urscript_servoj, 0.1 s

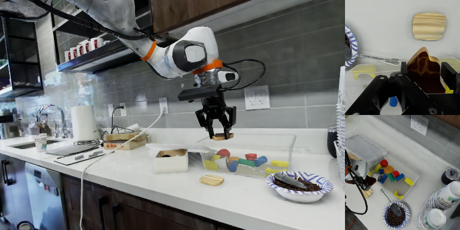R joints -13 17 -9 -107 4 133 -19, 620 -240 153, 14 -4 -99, 10 100 -3, 54. Camera 0 -520 279, 80 60 -6, 59 -80 -10
servoj([-0.2252, 0.3021, -0.1603, -1.8605, 0.0712, 2.3186, -0.3273])
rq_move(99)

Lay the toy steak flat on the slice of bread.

servoj([-0.2005, 0.2156, -0.1672, -1.9747, 0.0376, 2.3632, -0.2746])
rq_move(213)
